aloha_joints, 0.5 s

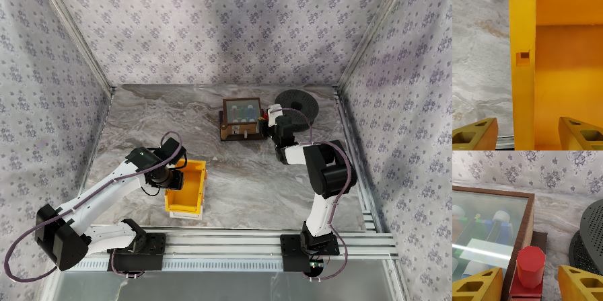R joints 14 110 49 39 0 0, 489 -178 107, 90 23 -36, 25 -97 0, 40. L joints -39 70 57 -68 -6 -31, 184 185 143, 19 -1 -98, -9 -100 -1, 43. Camera -138 -15 952, 49 1 -87, 1 -100 0
[-0.684, 1.219, 0.990, -1.179, -0.098, -0.545, 0.46, 0.251, 1.911, 0.853, 0.688, 0.006, -0.007, 0.43]

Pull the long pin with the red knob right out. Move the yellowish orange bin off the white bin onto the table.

[-0.669, 1.218, 0.993, -1.159, -0.094, -0.519, 0.00, 0.249, 1.911, 0.859, 0.704, 0.001, -0.002, 0.05]
